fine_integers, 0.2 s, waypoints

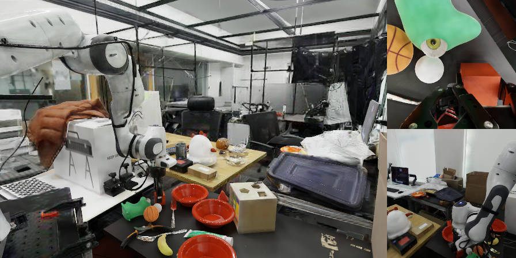R 546 278 32, -3 -1 -100, 32 95 -1, 46. Camera 168 -561 545, 56 81 -20, 82 -57 -1
54565,27842,3197,-4977,-30770,143,4564

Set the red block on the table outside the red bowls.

55944,28985,2795,-5248,-30977,17,570
